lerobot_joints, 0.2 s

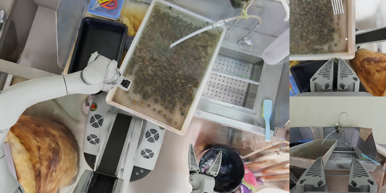R joints -154 -3 49 -152 40 -23 21, 335 -410 254, 92 3 -38, 2 -100 -2, 119. L joints -26 20 119 -89 -40 44 -64, 518 63 220, -2 2 -100, -98 21 3, 17. Camera 374 -127 1400, 10 3 -99, 25 -97 0
{"right_j1.pos": -153.8, "right_j2.pos": -3.1, "right_j3.pos": 49.2, "right_j4.pos": -152.2, "right_j5.pos": 39.7, "right_j6.pos": -23.5, "right_j7.pos": 20.7, "right_grip.pos": 99, "left_j1.pos": -26.4, "left_j2.pos": 20.4, "left_j3.pos": 118.7, "left_j4.pos": -89.0, "left_j5.pos": -40.4, "left_j6.pos": 44.3, "left_j7.pos": -64.1, "left_grip.pos": 14}

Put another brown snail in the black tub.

{"right_j1.pos": -153.8, "right_j2.pos": -3.1, "right_j3.pos": 49.2, "right_j4.pos": -152.2, "right_j5.pos": 39.7, "right_j6.pos": -23.5, "right_j7.pos": 20.7, "right_grip.pos": 99, "left_j1.pos": -28.1, "left_j2.pos": 23.8, "left_j3.pos": 122.9, "left_j4.pos": -90.4, "left_j5.pos": -31.6, "left_j6.pos": 29.7, "left_j7.pos": -64.9, "left_grip.pos": 13}
